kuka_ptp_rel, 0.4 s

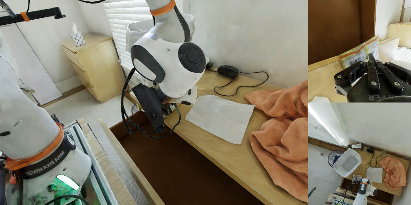R joints -3 13 -8 -151 67 135 -68, 374 33 25, 5 62 -78, 7 78 62, 0. Camera 120 -385 423, 40 68 -61, 79 -60 -15

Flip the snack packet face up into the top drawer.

PTP_REL {A1 -1.40, A2 -0.01, A3 1.38, A4 0.00, A5 -0.19, A6 0.27, A7 0.09}
GRIP(0.5)
